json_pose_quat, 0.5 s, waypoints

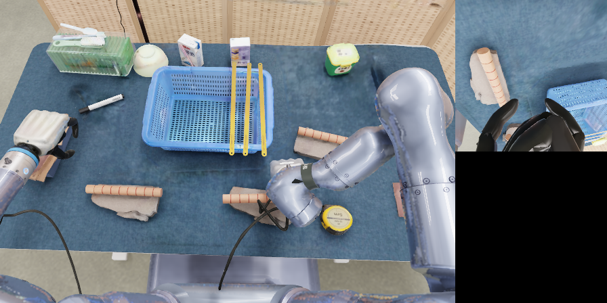R 283 -111 60, -39 39 -84, 90 -3 -43, 21, tips -28 98 109, -49 116 133, -46 76 90, -56 72 72, -63 75 50. L 386 385 160, 12 -43 -89, 98 -10 18, 31, tips 22 94 113, 47 121 135, 39 78 83, 46 78 64, 56 80 46. Camera 18 2 826, 46 1 -89, 0 -100 -2
{"right": {"position": [0.283, -0.111, 0.060], "rotation": [0.287, -0.716, -0.636, 0.015], "gripper": 0.021, "thumb": [-0.028, 0.098, 0.109], "index": [-0.049, 0.116, 0.133], "middle": [-0.046, 0.076, 0.090], "ring": [-0.056, 0.072, 0.072], "little": [-0.063, 0.075, 0.050]}, "left": {"position": [0.386, 0.385, 0.160], "rotation": [0.207, 0.735, 0.637, -0.100], "gripper": 0.031, "thumb": [0.022, 0.094, 0.113], "index": [0.047, 0.121, 0.135], "middle": [0.039, 0.078, 0.083], "ring": [0.046, 0.078, 0.064], "little": [0.056, 0.080, 0.046]}}

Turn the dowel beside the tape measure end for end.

{"right": {"position": [0.278, -0.099, 0.076], "rotation": [0.262, -0.472, -0.837, 0.093], "gripper": 0.003}, "left": {"rotation": [0.207, 0.735, 0.638, -0.101], "gripper": 0.036, "thumb": [0.022, 0.095, 0.112], "index": [0.047, 0.119, 0.135]}}
